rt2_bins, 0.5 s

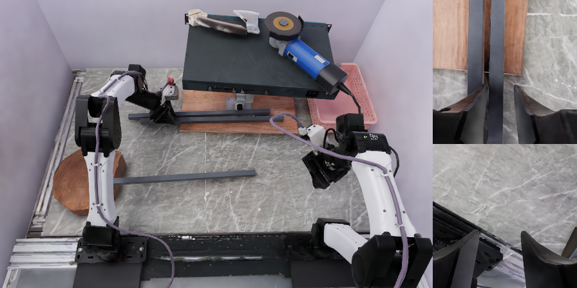R 166 -303 149, 26 20 -95, 59 -81 -1, 49. L 457 151 53, 1 -81 -59, -100 -3 2, 31. Camera -210 21 958, 52 -2 -85, -2 -100 2

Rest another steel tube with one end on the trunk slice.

0 128 128 128 128 128 128 116 128 128 122 128 128 128 166
